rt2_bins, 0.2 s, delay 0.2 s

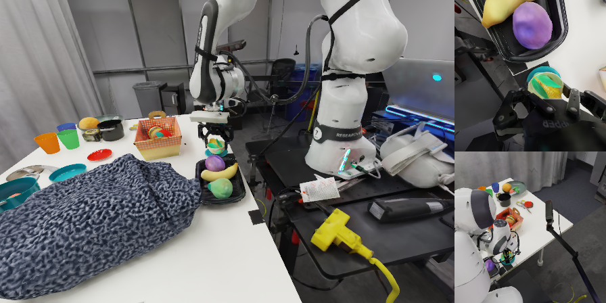R 323 -260 35, 1 0 -100, 90 -43 1, 81. Camera 412 474 418, -16 -86 -48, -98 20 -3

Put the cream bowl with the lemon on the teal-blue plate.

0 128 128 128 128 128 128 141
